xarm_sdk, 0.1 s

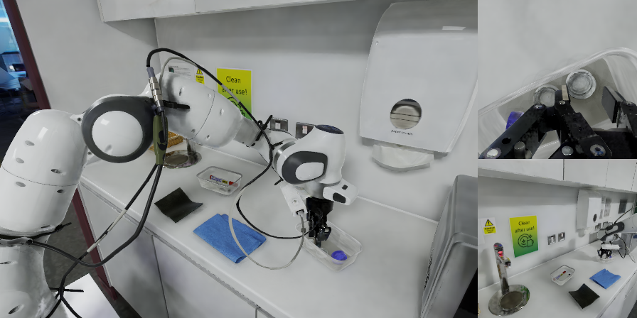R 629 -269 22, -1 0 -100, 66 75 0, 41. Camera 46 -538 574, 65 63 -43, 69 -72 -2
arm.set_servo_cartesian([629.1, -269.5, 22.4, -179.9, -0.3, 139.0])
arm.set_gripper_position(397)

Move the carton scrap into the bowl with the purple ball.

arm.set_servo_cartesian([631.1, -271.2, 23.9, -179.9, -0.4, 138.9])
arm.set_gripper_position(392)
